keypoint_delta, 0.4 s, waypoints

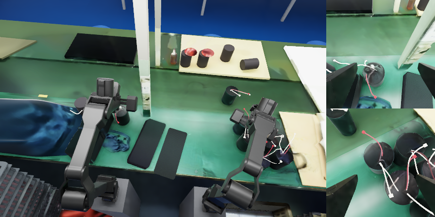R 420 761 418, 31 83 46, 83 0 -56, 86. L -178 673 493, 9 68 73, 99 0 -12, 86. Camera 934, 2 83 55, 100 -2 0

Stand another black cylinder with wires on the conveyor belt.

R500508398531503499505503455 L500500500500499500500499500
